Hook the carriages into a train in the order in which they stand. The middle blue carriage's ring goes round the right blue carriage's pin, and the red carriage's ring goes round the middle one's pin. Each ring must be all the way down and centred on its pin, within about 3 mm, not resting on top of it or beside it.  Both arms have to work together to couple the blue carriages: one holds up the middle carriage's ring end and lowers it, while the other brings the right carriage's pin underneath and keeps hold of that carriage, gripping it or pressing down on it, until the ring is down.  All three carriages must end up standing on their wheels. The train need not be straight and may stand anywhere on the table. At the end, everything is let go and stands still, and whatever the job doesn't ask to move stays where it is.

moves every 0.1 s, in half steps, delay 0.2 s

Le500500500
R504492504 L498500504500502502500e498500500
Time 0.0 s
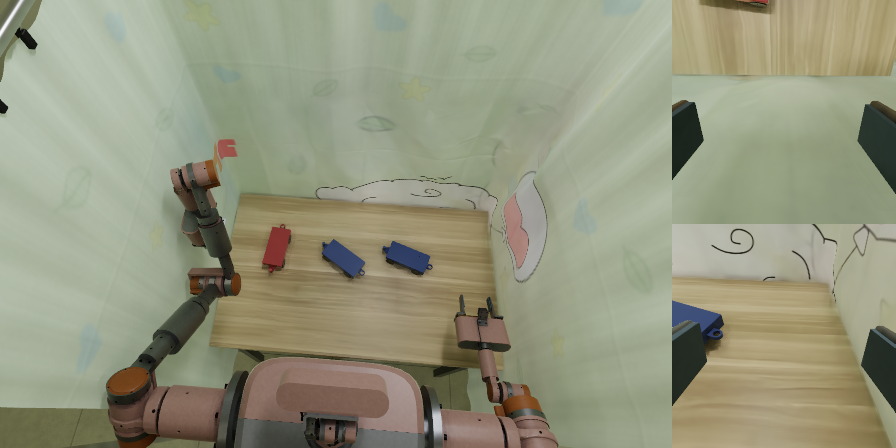C564 R611806332509535593600498491079e610783179 L409765367499600499493499400078e427759327

R504490504 L499500508498504506500e498500500
R504494504 L503500510499504510500e500500500
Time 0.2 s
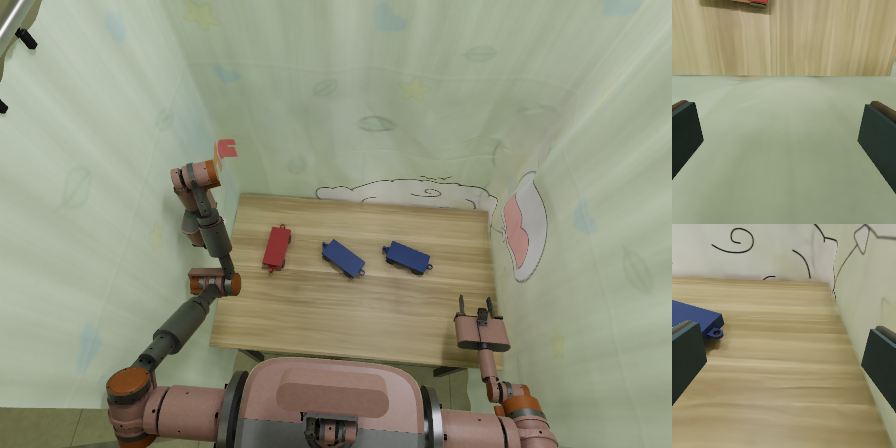C564 R611807332509535593600498491079e610783179 L410765367499600499493498400078e427759327

R502496502 L505500512499506514500e500502498
L505500514497508518500e500500498
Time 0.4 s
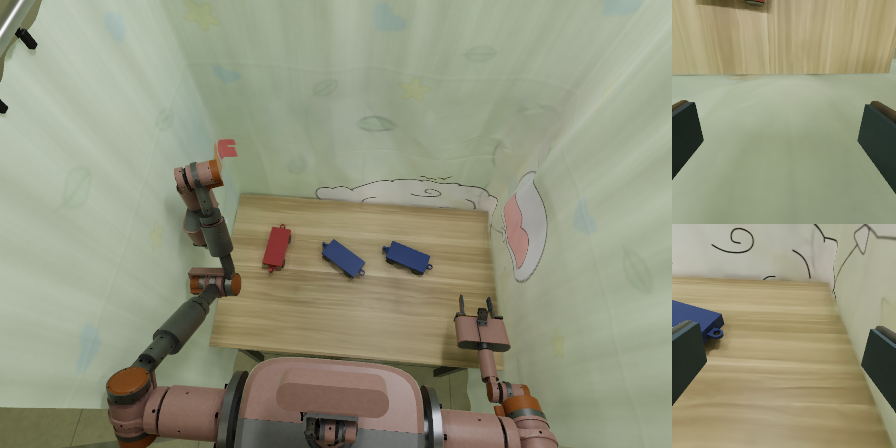C564 R611807332509535593600498491079e610783179 L410766367496600497491497400078e427759327

L505502516498510522500e502500498
L508502519498510524500e502500498
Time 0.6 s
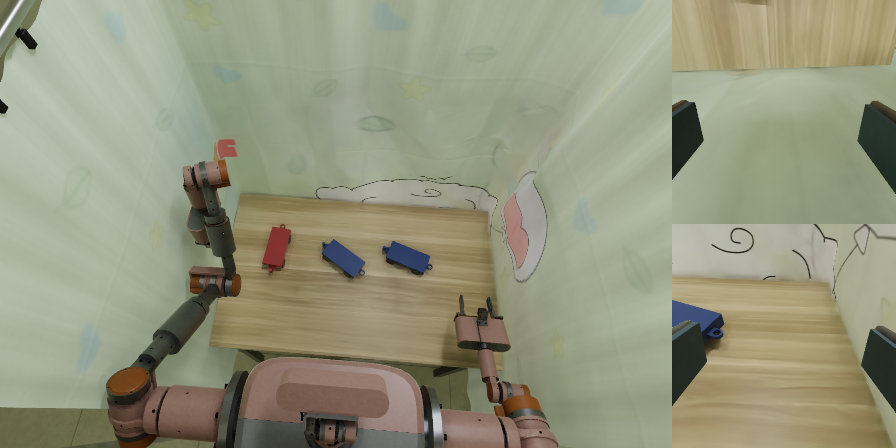C564 R611807332509535593600498491079e610783179 L410766368490599497489496401078e427759327

L510500521496512526500e500500498
L510500521496512530500e500500498
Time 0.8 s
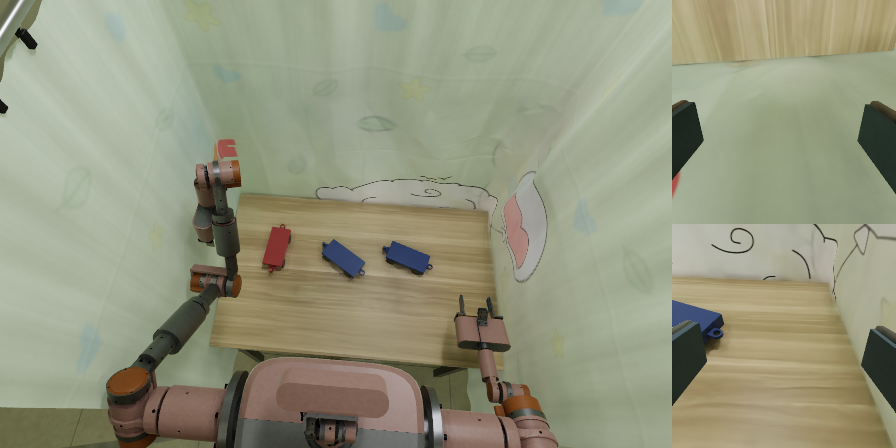C564 R611807332509535593600498491079e610783179 L411766369482598496486494401078e427759327

L510498523499514536500e500502498
L512498525499516538500e500502498
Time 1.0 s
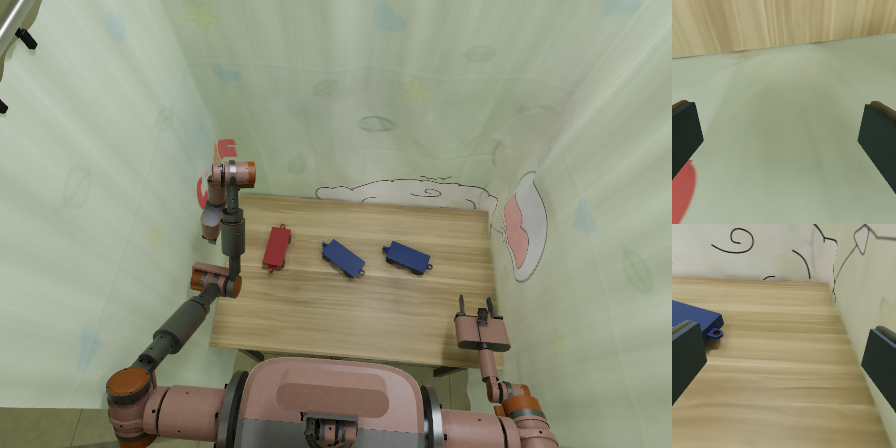C564 R611807332509535593600498491079e610783179 L412766371473596496483491402078e428759327

L512498527499516542500e500502498
L512496527502516546500e500502498
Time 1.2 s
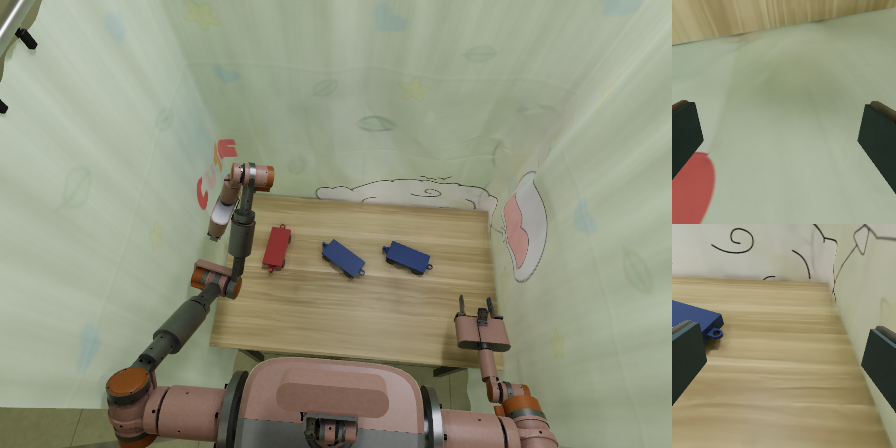C564 R611807332509535593600498491079e610783179 L414766374460592497479488403078e428759326

L512492529502516548500e500502498
L512490531504518552500e500500498
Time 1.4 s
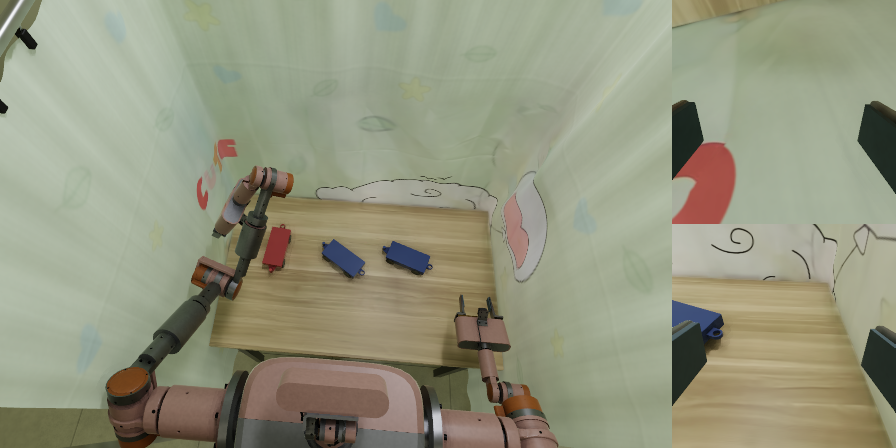C564 R611807332509535593600498491079e610783179 L415766376446584499476484404078e428759326

L515486533506520554500e498502498
L517482533506520558500e496500498
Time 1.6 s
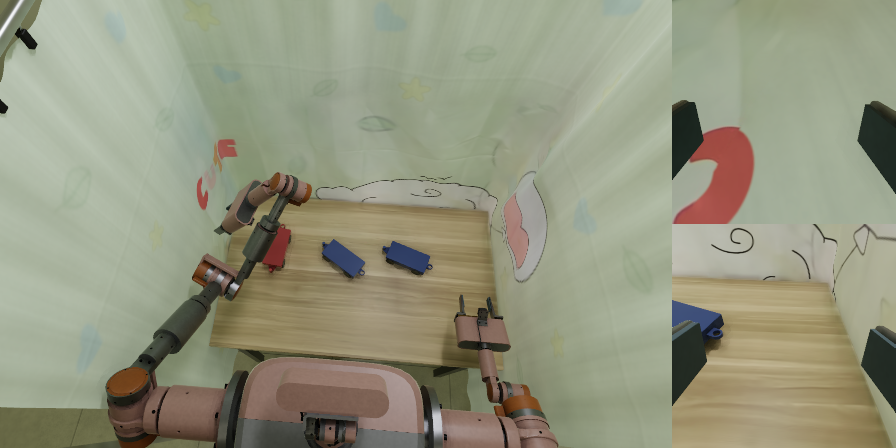C564 R611807332509535593600498491079e610783179 L416765379433574504474481405078e428760326

L519478535509520560500e496500500
L521476535511520563500e494500500
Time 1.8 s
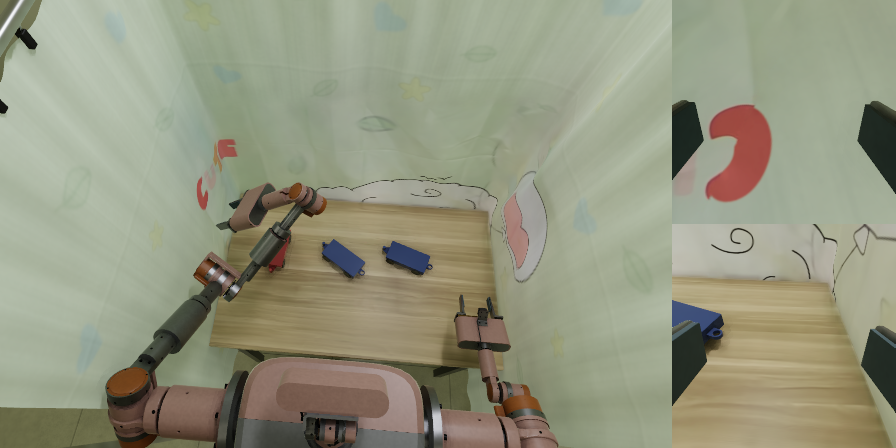C564 R611807332509535593600498491079e610783179 L418764382420559510471477407078e428760325

L525472536513522565500e494500500
L531466536515524567500e494500500
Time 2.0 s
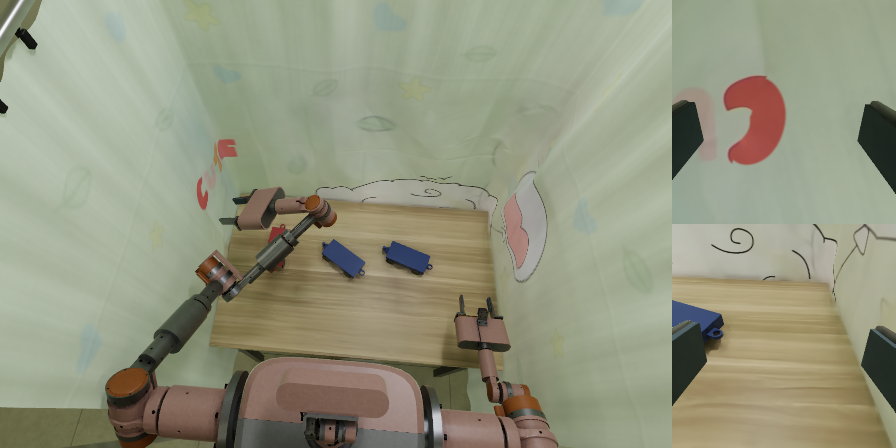C564 R611807332509535593600498491079e610783179 L420761386410540518470474408078e428760325

L537462535517524567500e494498502
L543460533517524569500e494496502
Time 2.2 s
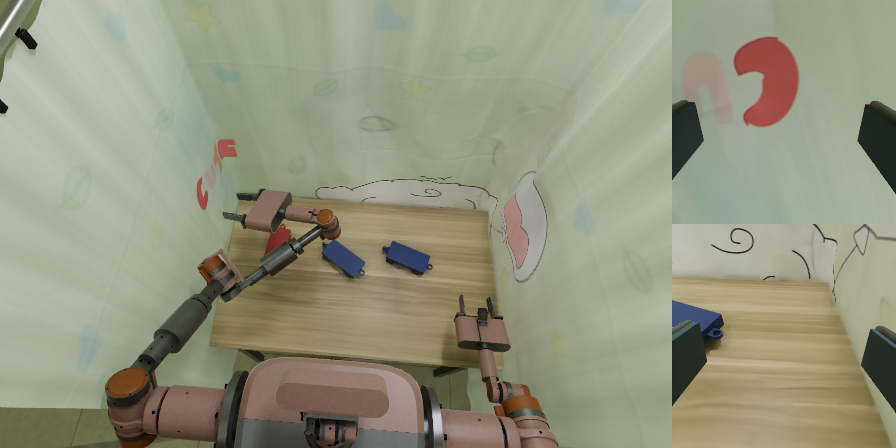C564 R611807332509535593600498491079e610783179 L423758389405517527469472409078e427760325

L550458530519524571500e492496505
L558458528522524573500e492496505
